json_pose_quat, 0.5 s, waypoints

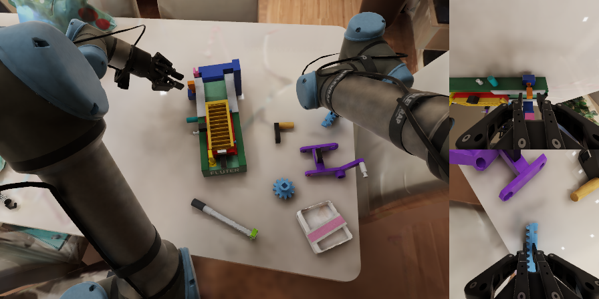R 629 -193 21, -2 -5 -100, 45 89 -5, 14. L 647 303 91, 17 -68 -71, 97 25 -1, 35. Camera 84 12 758, 45 15 -88, 16 -98 -8
{"right": {"position": [0.629, -0.193, 0.021], "rotation": [0.003, -0.230, -0.973, 0.026], "gripper": 0.014}, "left": {"position": [0.647, 0.303, 0.091], "rotation": [0.300, 0.564, 0.733, -0.235], "gripper": 0.035}}

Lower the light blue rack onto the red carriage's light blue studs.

{"right": {"position": [0.628, -0.193, 0.054], "rotation": [0.006, -0.229, -0.973, 0.024], "gripper": 0.000}, "left": {"position": [0.648, 0.304, 0.091], "rotation": [0.298, 0.564, 0.733, -0.236], "gripper": 0.036}}
